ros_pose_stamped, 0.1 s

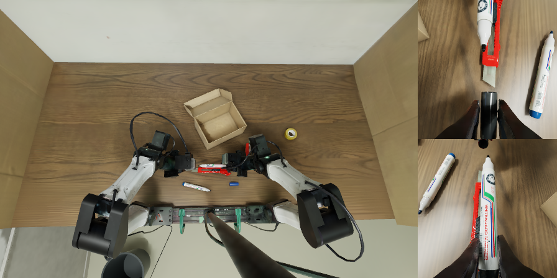R 199 -63 63, 2 77 -64, 100 0 3, 16. L 193 102 60, -2 -57 -82, -100 0 2, 15. Camera 38 33 903, 32 -4 -95, -1 -100 3
right_pose: {position: {x: 0.1988, y: -0.0629, z: 0.0626}, orientation: {x: -0.634, y: -0.645, z: -0.311, w: 0.293}}
right_gripper: {position: 0.0159}
left_pose: {position: {x: 0.1927, y: 0.1022, z: 0.0603}, orientation: {x: 0.678, y: -0.672, z: 0.204, w: 0.218}}
left_gripper: {position: 0.0152}

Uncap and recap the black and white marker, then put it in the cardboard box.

right_pose: {position: {x: 0.1925, y: -0.0560, z: 0.0550}, orientation: {x: -0.650, y: -0.636, z: -0.291, w: 0.297}}
right_gripper: {position: 0.0000}
left_pose: {position: {x: 0.1935, y: 0.1002, z: 0.0602}, orientation: {x: 0.678, y: -0.673, z: 0.203, w: 0.215}}
left_gripper: {position: 0.0005}
